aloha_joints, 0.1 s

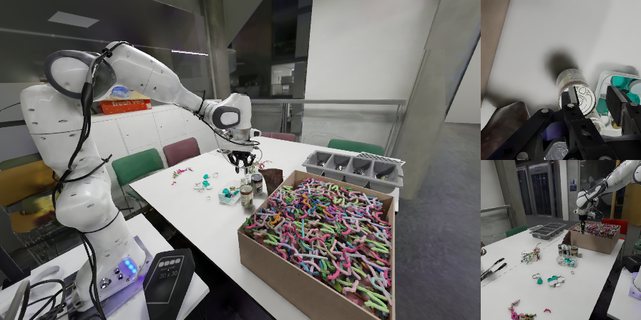R joints -14 4 -4 -120 3 122 -43, 521 -161 260, -3 3 -100, -41 91 4, 33. Camera 6 -647 641, 66 63 -41, 66 -74 -7
[-0.244, 0.064, -0.069, -2.101, 0.047, 2.128, -0.754, 0.38]

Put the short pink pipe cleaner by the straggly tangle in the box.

[-0.158, -0.049, 0.014, -2.284, 0.017, 2.238, -0.516, 0.44]
